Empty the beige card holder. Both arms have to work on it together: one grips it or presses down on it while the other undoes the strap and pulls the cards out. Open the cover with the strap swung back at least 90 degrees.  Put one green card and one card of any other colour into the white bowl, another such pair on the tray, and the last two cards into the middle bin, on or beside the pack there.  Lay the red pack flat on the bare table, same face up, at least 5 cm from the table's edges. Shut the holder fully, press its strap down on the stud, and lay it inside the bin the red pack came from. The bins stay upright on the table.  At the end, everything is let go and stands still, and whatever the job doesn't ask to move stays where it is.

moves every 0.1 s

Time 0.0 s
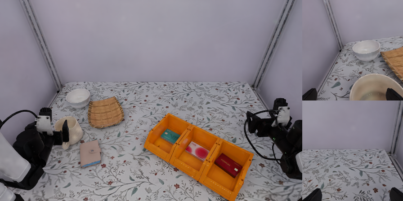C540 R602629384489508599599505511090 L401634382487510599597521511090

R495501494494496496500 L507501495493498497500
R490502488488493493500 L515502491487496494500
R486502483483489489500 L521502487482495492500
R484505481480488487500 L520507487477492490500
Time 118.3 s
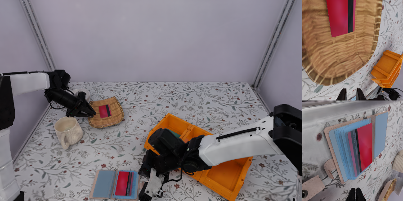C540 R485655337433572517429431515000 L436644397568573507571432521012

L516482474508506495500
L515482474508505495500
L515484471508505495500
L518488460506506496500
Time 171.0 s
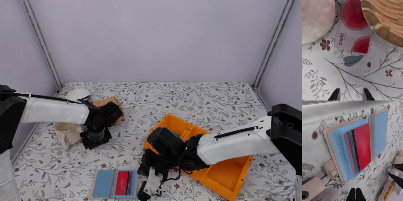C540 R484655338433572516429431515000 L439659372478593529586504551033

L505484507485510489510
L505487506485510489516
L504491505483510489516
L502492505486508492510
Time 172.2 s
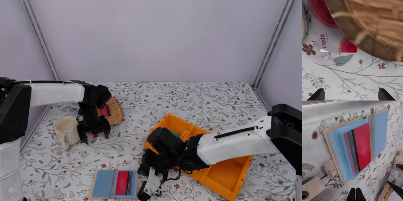C540 R484655338433572516429431515000 L441658375499600496593502537070

L501490506
L500492505
L499495503
L498496502
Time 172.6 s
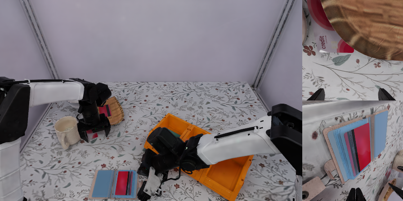C540 R484655338433572516429431515000 L441656376500600497593501536070

L499497501
L500497501
L501497501
L501497501
L501497501
L501497501
L500498501
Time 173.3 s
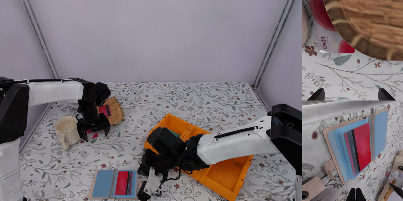C540 R484655338433572516429431515000 L441656376500600498593501537070

hold
hold
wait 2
L497502502507500503500
L494503504515500506500
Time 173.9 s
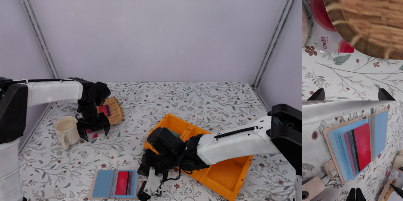C540 R484655338433572516429431515000 L440655376500600500593500537070

L491504505521499509500
L491504508526499511500
L493504513529499512495
L493505516530498512495
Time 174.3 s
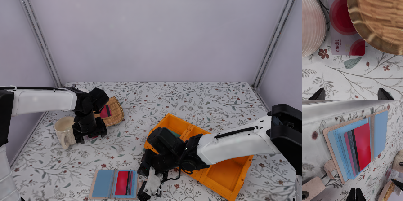C540 R484655338433572516429431515000 L436656375491598519593501536067

L491505519531497512495
L490503521531497512500
L490504523529497511500
L490504525528497510500
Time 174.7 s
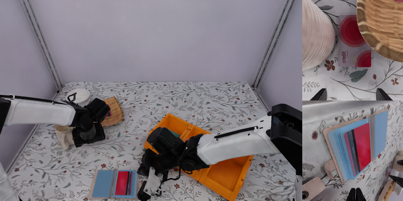C540 R484655338433572516429431515000 L433659377481590540593503536064

L490506527523497507500
L491507526518498506500
L494507524514499505500
L495509518510499505500
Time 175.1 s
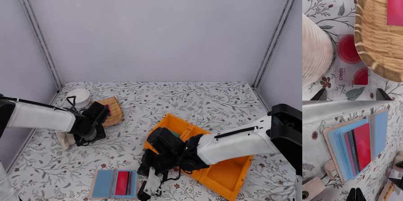C540 R484655338433572516429431515000 L432659383479582554593499537064

L493515510506499505500
L492517505503499505500
L493517503502499504500
L493518501502499504500
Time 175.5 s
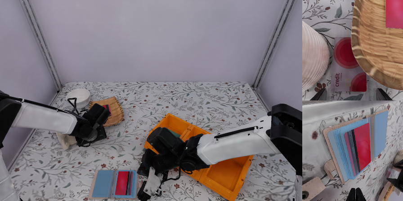C540 R484655338433572516429431515000 L432661384479580556593498537064

L493518500502498504500
L493518499501498505500
L494515500501498504500
L494512501501499504500
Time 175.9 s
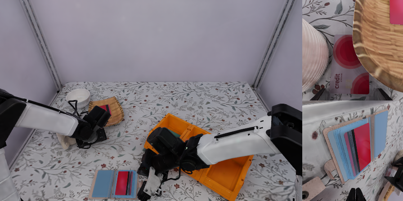C540 R484655338433572516429431515000 L432663384479580556593498537064

L495510501502499504500
L494510500501499504500
L494511499501499504500
L493511499501499504500
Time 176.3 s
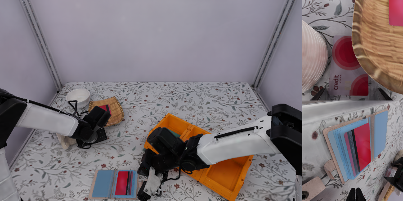C540 R484655338433572516429431515000 L432664384478579557593498538064

L494510499500499504500
L496508498
L498508496
L500507495497500500500
